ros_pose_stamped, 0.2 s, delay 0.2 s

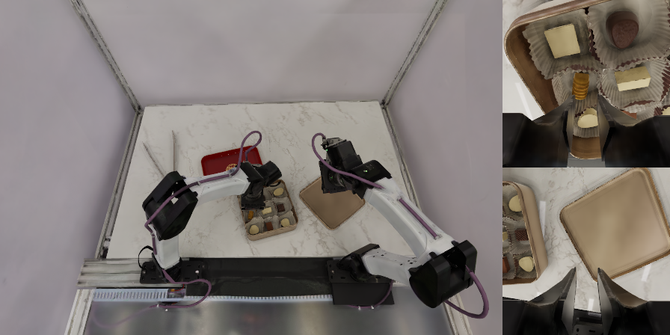R 239 -207 170, 52 11 -85, 16 -99 -3, 23. L 209 39 51, 21 3 -98, 2 -100 -3, 23. Camera -164 13 974, 51 3 -86, 0 -100 -3
right_pose: {position: {x: 0.2392, y: -0.2070, z: 0.1698}, orientation: {x: -0.959, y: -0.074, z: -0.271, w: 0.035}}
right_gripper: {position: 0.0227}
left_pose: {position: {x: 0.2089, y: 0.0389, z: 0.0510}, orientation: {x: -0.994, y: -0.010, z: -0.104, w: 0.017}}
left_gripper: {position: 0.0231}

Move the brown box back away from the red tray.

right_pose: {position: {x: 0.2434, y: -0.1179, z: 0.1126}, orientation: {x: -0.962, y: -0.118, z: -0.238, w: 0.062}}
right_gripper: {position: 0.0230}
left_pose: {position: {x: 0.2124, y: 0.0724, z: 0.1409}, orientation: {x: -0.979, y: -0.011, z: -0.192, w: -0.065}}
left_gripper: {position: 0.0228}
